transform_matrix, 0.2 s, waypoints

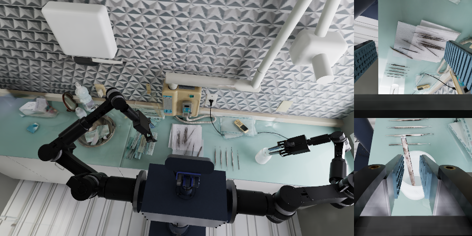R 391 -542 159, -1 70 -71, 100 -3 -4, 20. L 357 195 294, 12 -36 -93, 96 28 1, 83. Camera -196 30 1298, 56 4 -83, 10 -100 2
right matrix: 0.044 0.999 -0.008 0.391 0.710 -0.026 0.704 -0.542 0.703 -0.037 -0.710 0.159; gripper: 0.020
left matrix: -0.258 0.959 0.117 0.357 0.888 0.283 -0.361 0.195 -0.380 0.011 -0.925 0.294; gripper: 0.083

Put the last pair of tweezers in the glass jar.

right gripper: 0.022
left gripper: 0.084
